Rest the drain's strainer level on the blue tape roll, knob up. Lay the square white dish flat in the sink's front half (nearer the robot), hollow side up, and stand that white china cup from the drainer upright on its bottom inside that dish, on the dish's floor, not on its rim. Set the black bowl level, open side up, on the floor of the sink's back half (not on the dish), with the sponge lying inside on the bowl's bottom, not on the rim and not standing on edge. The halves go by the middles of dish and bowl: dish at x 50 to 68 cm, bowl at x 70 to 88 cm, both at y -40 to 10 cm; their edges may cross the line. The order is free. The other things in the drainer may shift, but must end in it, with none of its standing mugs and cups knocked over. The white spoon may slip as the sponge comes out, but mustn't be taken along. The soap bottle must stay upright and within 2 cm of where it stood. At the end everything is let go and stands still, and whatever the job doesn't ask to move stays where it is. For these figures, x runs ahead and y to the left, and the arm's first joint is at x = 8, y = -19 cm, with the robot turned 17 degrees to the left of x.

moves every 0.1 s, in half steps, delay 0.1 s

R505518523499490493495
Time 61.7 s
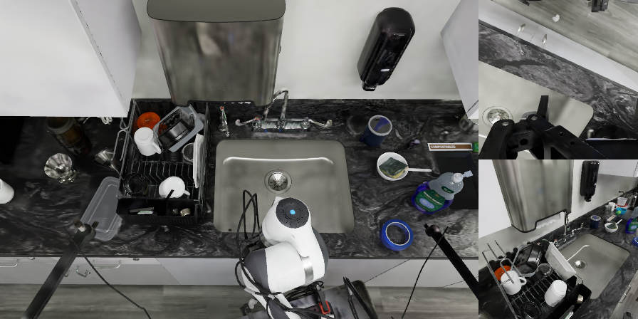C563 R524766311491600502410493457088e575676200

R511536545497478489495
R515546561496472484500
R517556578496468482494
R520560587495466480494
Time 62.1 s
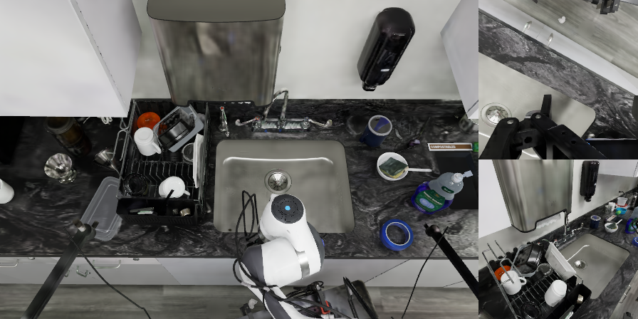C563 R525770314495600501414496450082e572673206

R518556585493468481500
R520556587492466480495
R521558591493464479495
R520554587495466480500
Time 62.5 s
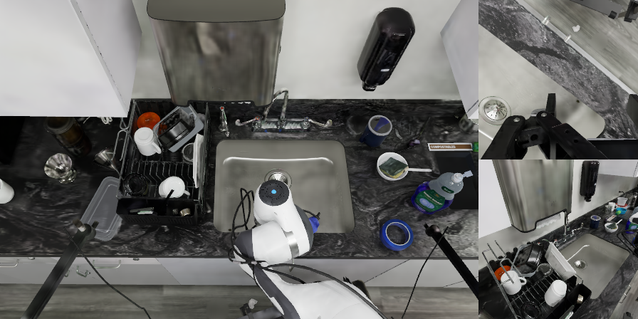C563 R527778324504600499423502437073e566667221

R521556588495466480494
R523558589495466480494
R524552585496468482500
R524556588496466482495
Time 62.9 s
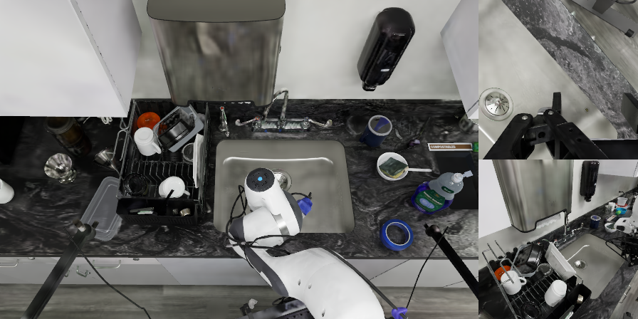C563 R529787335514599498434508425065e559665237

R524558591496464482495
R521554585495466483500
R523556587496466482494
R523558589496466482494
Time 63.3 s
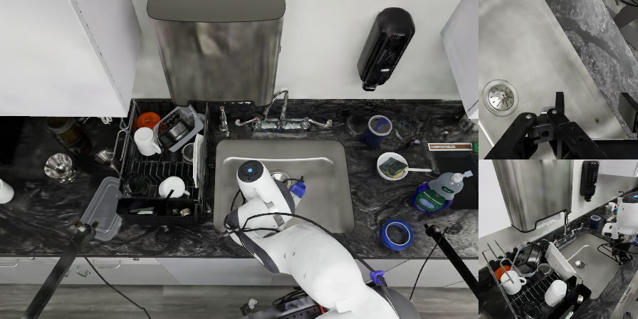C563 R532794345523597498448511415059e553667252

R521554585496466482500
R521556588496466482495
R522556592496464482495
R523554587496466482500
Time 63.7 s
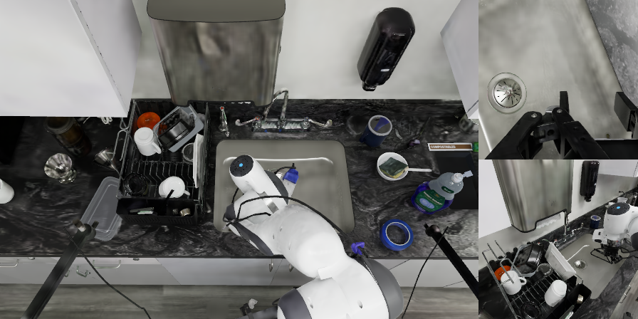C563 R534802355532595500464513408051e548670265

R523556587496466482494
R523558589496464482494
R521554585497466483500
R518560585496466482495
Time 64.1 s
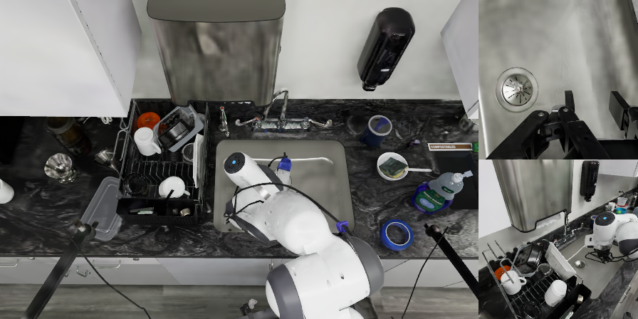C563 R537811367541591505483513402043e544677277

R517564587496466482495
R514562581496468482500
R513568579497466483500
R511572581497466483500
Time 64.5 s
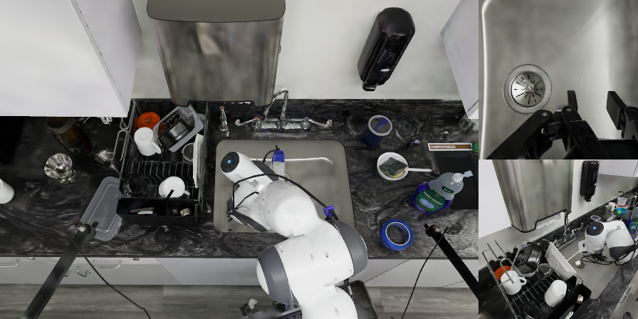C563 R539820377547588509498511401037e540684287

R510572577497466483500
R507578574496466482500
R506580572498466480500
R503584572498466480500
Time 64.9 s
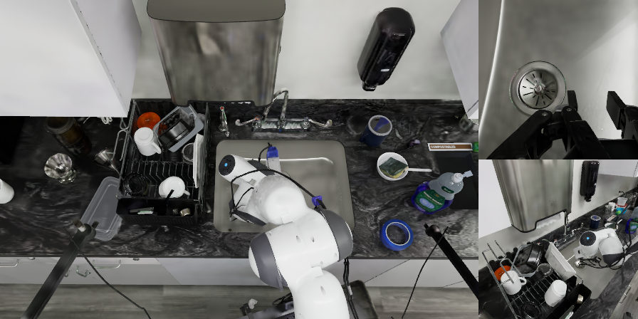C563 R541831386552584515514508401037e536694296

R502586571499468482500
R502588571497468483500
R502584568499468484500
R502566557499474487500
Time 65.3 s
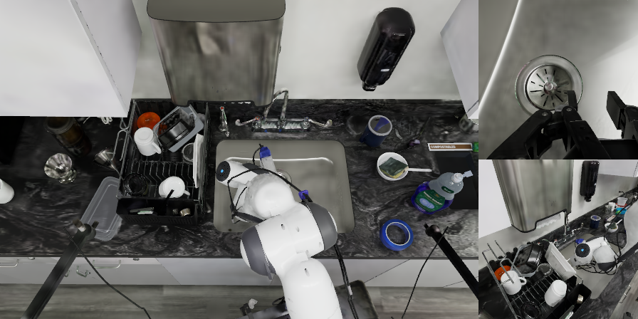C563 R541842392556580520527505404037e533704302

R502556551500478489500
R499546545500480489500
R499538542500480489500
R499534537502482490500
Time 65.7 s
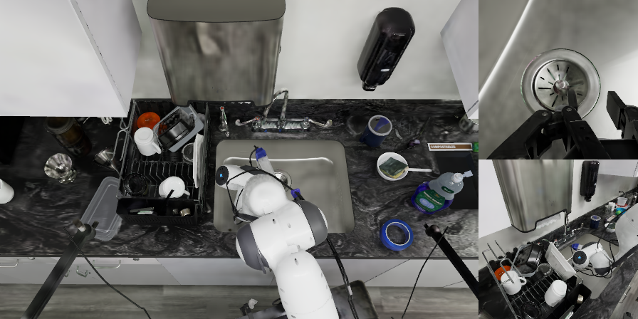C563 R541852397558578524536502407037e530713307

R501530533500484492500
R501524530502486493500
R501520527500488494500
R501516524501488496500
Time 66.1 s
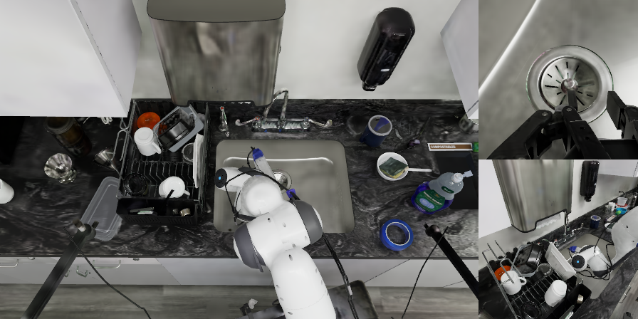C563 R541856400559576527541500409037e529719309

R500514523501488496500
R501514521501490496500
R501510518501490496500
R501506516501492496500
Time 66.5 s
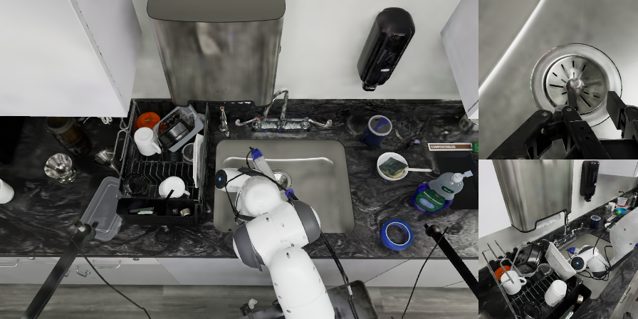C563 R541859402559575529544500410037e528722310

R501502513501494496500
R501500510500494497500
R501498510500494497500
R501496507
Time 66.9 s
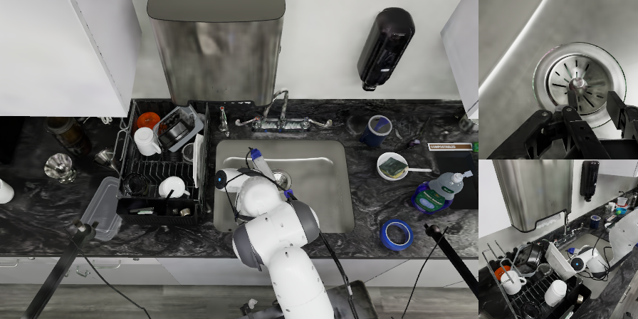C563 R541860403559575529545500410037e528723310

R501498507
hold
hold
hold
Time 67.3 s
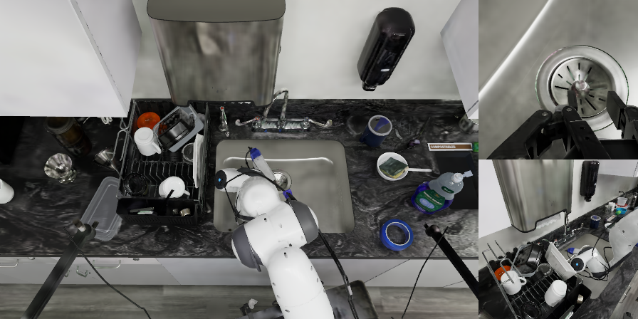C563 R541859404560574531546499411037e527723310

hold
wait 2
R517522509501500501493
R532544519501500501493
R539554523501502501493
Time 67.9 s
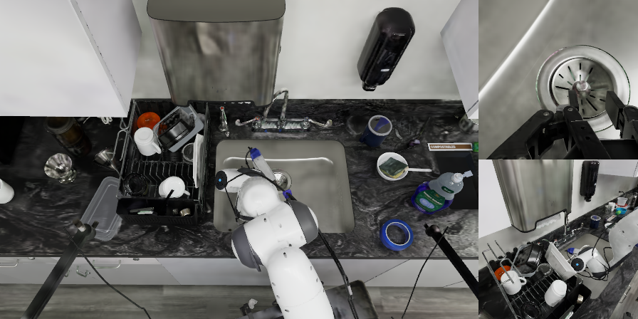C563 R542860404559574531547499412033e527724310

R539558523
R529552522
R521542519
R511528514
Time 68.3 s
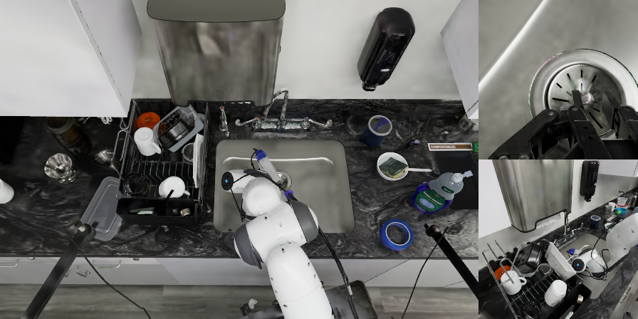C563 R547868407560574531547499412028e529730312

R504514510
R501506507501500501472
R501502504500500503472
R501502501500502503476
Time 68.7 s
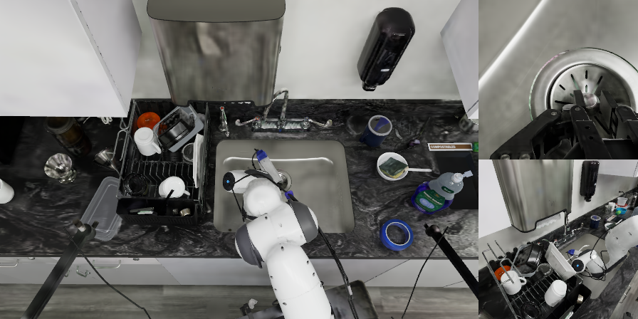C563 R548870408560574531547500412015e529733313

R503502500500502503485
R503502500500502503485
R503502500500502503485
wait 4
R500476500
R501452501
R500428500
R500402500
R501410499
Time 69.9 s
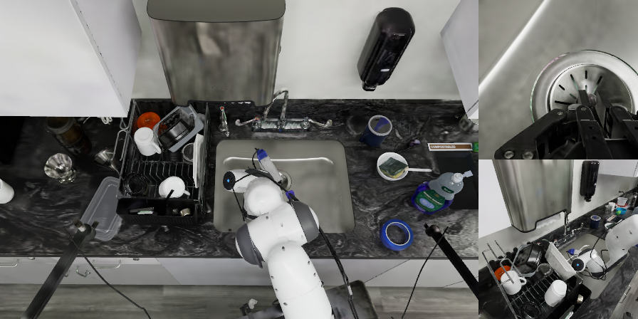C563 R548868408559574531547500412015e530732313

R501424499
R505454485
R505478473494502497490
R503490469494502497490
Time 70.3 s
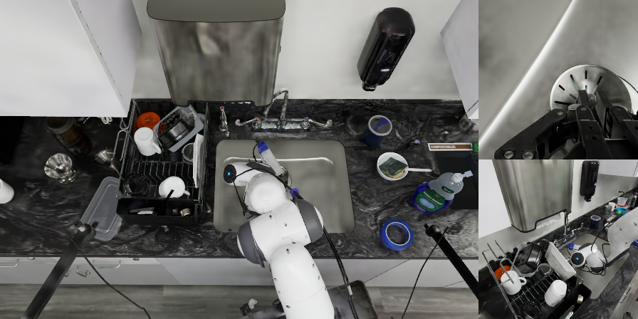C563 R548859412558574533547503412015e531726312

R502490470494502497490
R499486476
R497484486
R499484490
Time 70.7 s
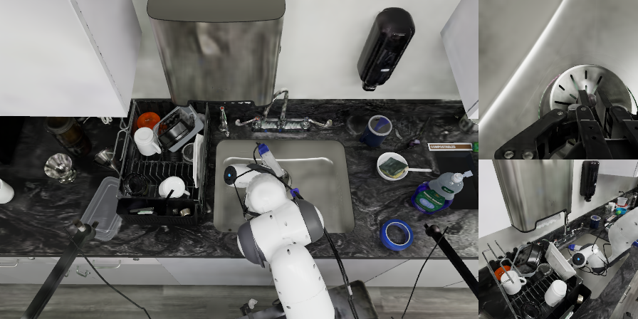C563 R548859409558575531547501412015e531724312

R500490494
R501496499
hold
R501504501
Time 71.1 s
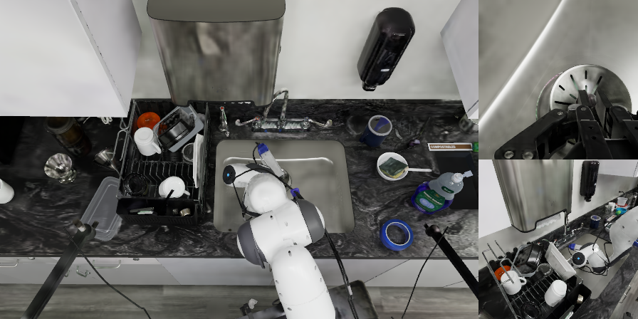C563 R548857408559574531546500411015e531722311

R500506503
R500506503
R499506504
R499506504
R499504504
R499504504
R499504504
R499504504
R499504504
R500504506
R500504506
R501502504
hold
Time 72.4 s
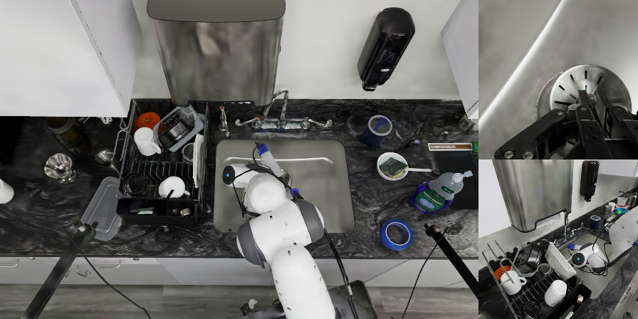C563 R548858408559574531546499411015e531723311

hold
hold
hold
R528464489
R554428481
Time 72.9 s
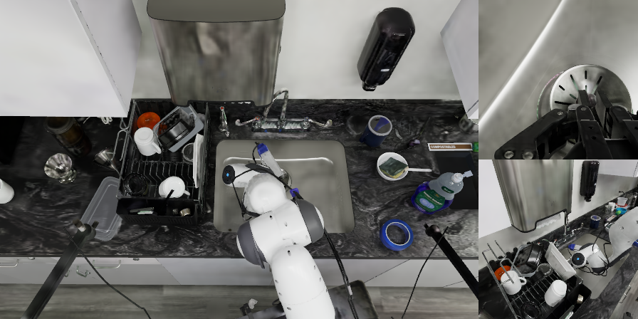C563 R548858408559574531546500411015e531722311

R577394470
R587368458
R587362444499496504490
R585366432498496507490
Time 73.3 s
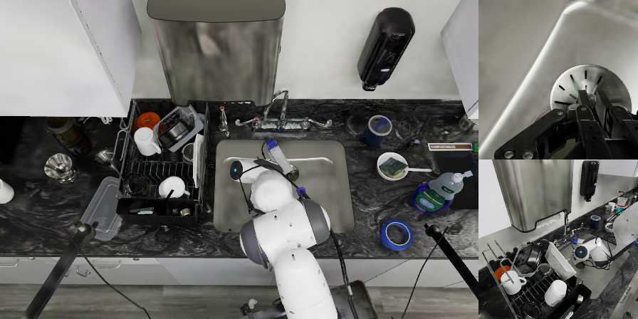C563 R559846408563572530544499410015e533715309

R581380417497500508490
R579392407497502508490
R571412404497504508490
R562428403498506507490
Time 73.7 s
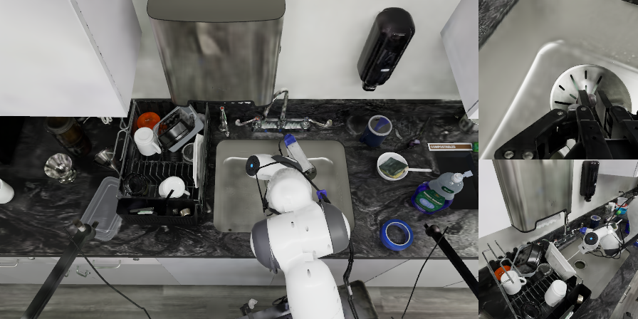C563 R574830401564572527540499408015e539700302

R552442410500506508490
R550450410500506508490
R550454410501508507490
R552456410501510507490
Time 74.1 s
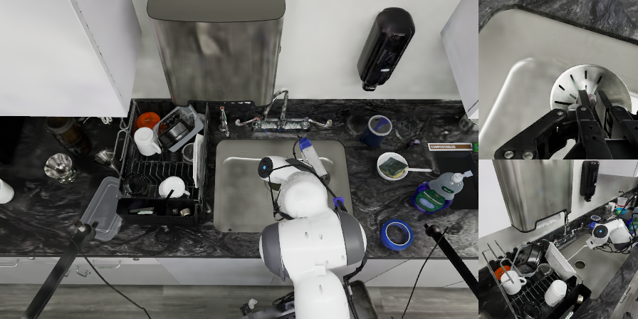C563 R584822391565573522534498406015e544690295

R554458409503514506490
R554458409504516504490
R554458406504516504490
R535464427504510504490
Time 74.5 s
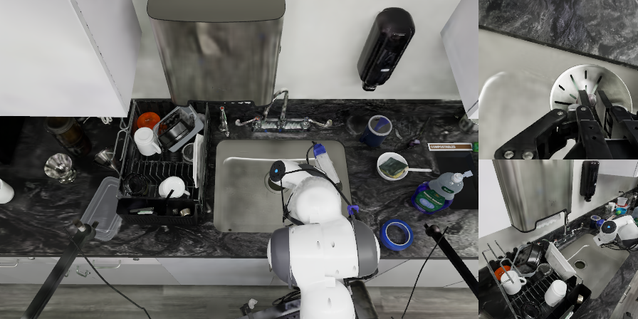C563 R593818380566574516526498404015e548685290

R538462427506510503490
R541460424504512501490
R551458417504516501490
R536464434504512501490
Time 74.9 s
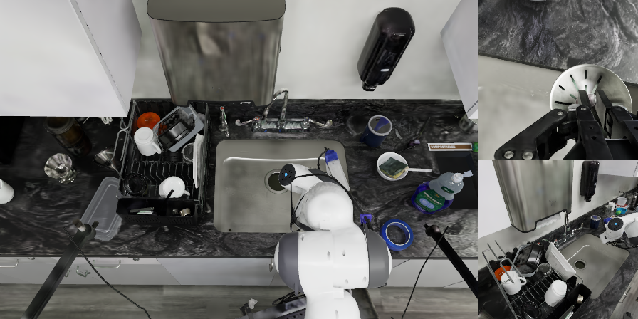C563 R600815371566574511519498402015e551680285

R539462431504512501490
R541462427504512501490
R549460419506516500490
R536466434507510502490
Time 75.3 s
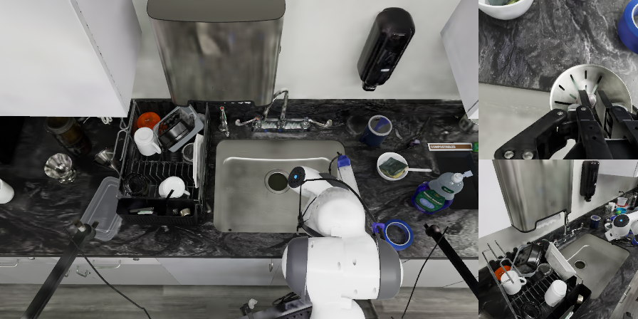C563 R608812363567574506511497401015e554677280

R539466431507512502490
R542466429506512503490
R549466422504514501490
R558478419506516500490
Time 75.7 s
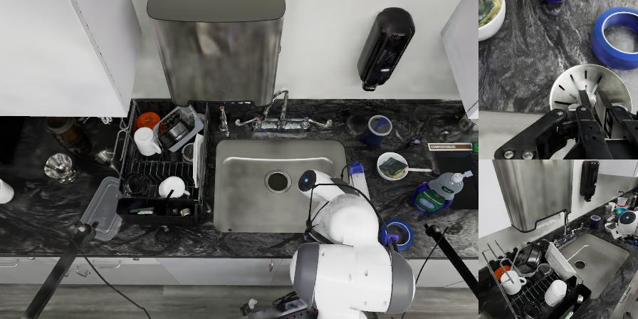C563 R615809354567574500503498400015e557674276

R561490422506516500490
R558500427506516500490
R536500448506510500490
R528506459507508502490
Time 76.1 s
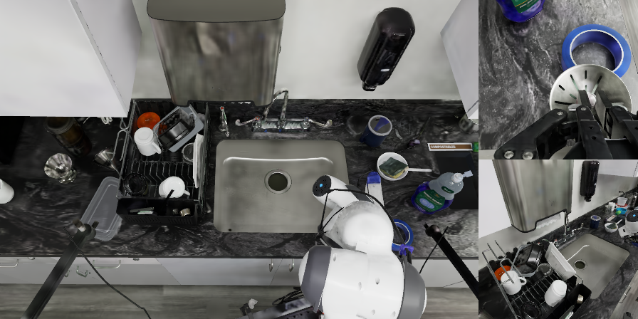C563 R625809344567574493493497400015e561673273

R522510471507504502490
R522514473507504502490
R522516476507504502490
R519518482508502503490
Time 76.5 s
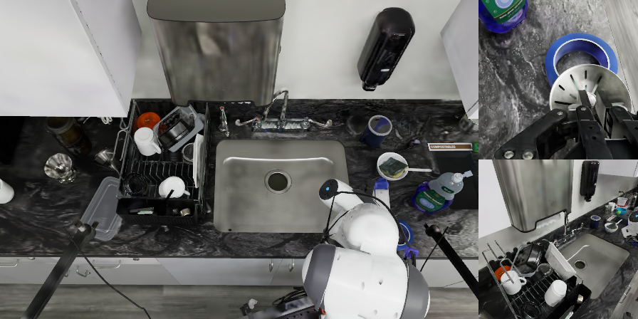C563 R630810339567573490488497401015e562673273

R513518487507500504490
R510518490507500504490
R509516492506500503490
R510516493507500502490
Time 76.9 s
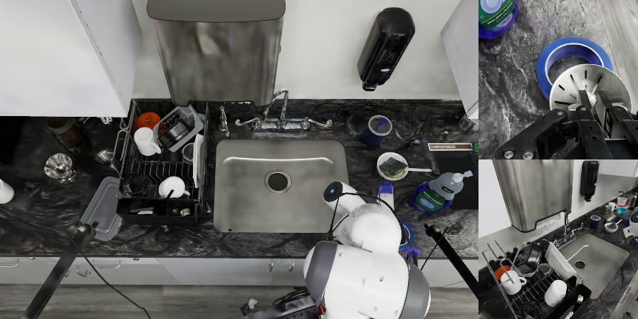C563 R633812336567573488485497401015e563674274

R510516493507500502490
R509512497508498503490
R504508501508496503490
R501506504508496503490
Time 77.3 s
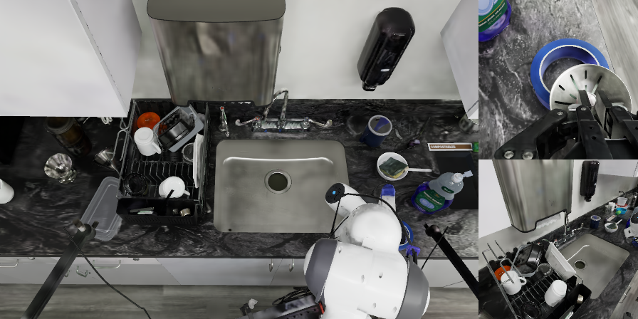C563 R634813335567573487484497401015e563674275

R499504504507496502490
R497504506506496503490
R497504506506496503490
R497504503506496503490
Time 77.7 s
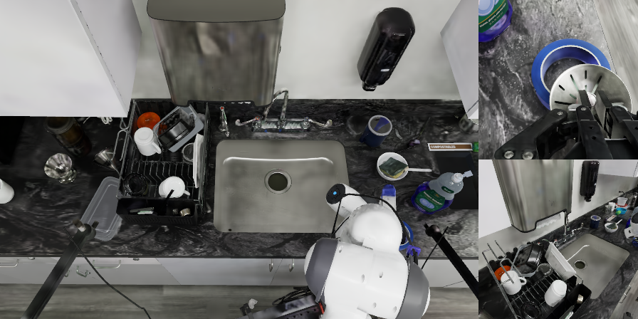C563 R634813336567574488484498401015e563674275

R499502499
R497502494
R496500496
R497496497
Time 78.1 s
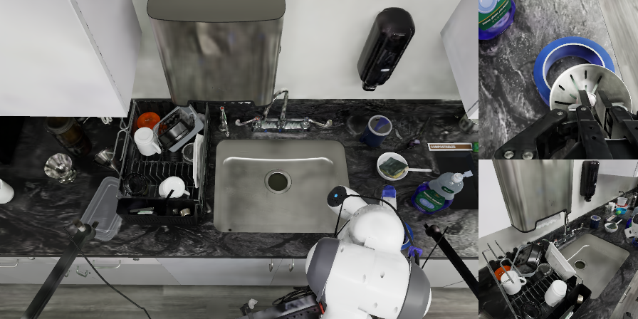C563 R634814335566574490486500401015e564674275

R497496500
R499494501
R499494501
R497494500
R499496499
R499496499
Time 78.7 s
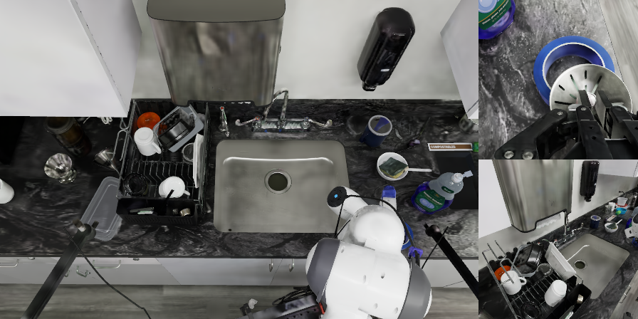C563 R634814336566575491486500401015e564674275

hold
hold
hold
hold
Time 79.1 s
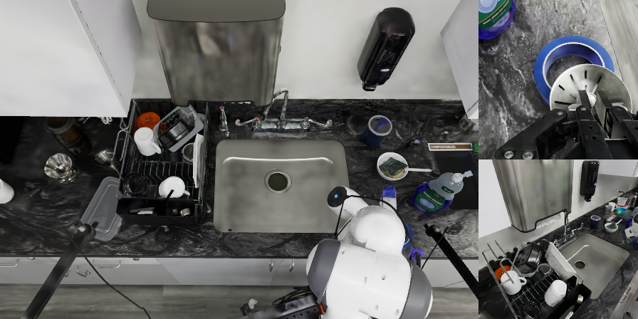C563 R634814335566575491485501401015e564674274

hold
R524504502
R545506504
R564510505
R571514513
R563518517
R553526521
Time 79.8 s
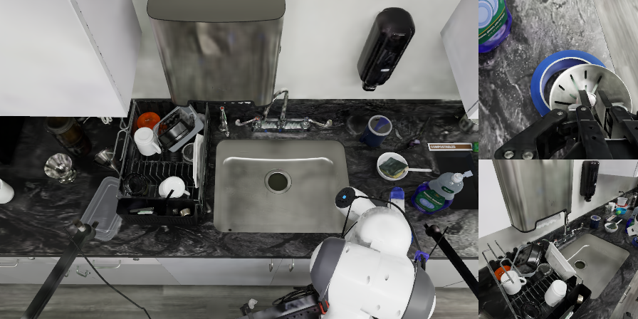C563 R640813334566575490484501401015e565674275

R543532522
R535532522
R528534520
R521536519
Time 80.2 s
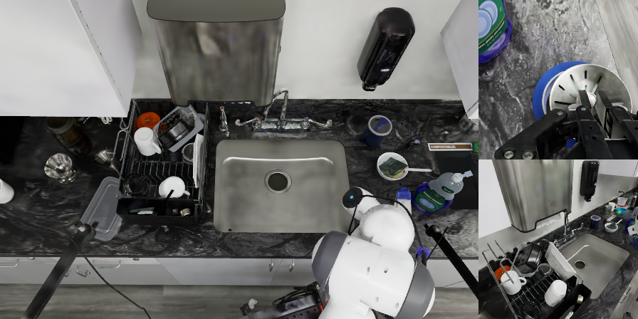C563 R645815334565575490484501401015e567676278

R517536517
R514532517
R512532516
R512534516
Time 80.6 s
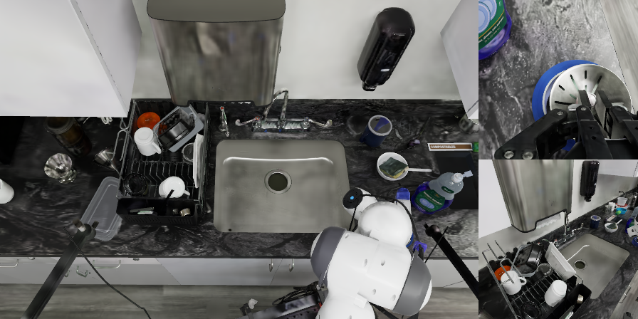C563 R646818335566575490486499401015e567678281

R512530516
R512526516
R512520516
R512518516
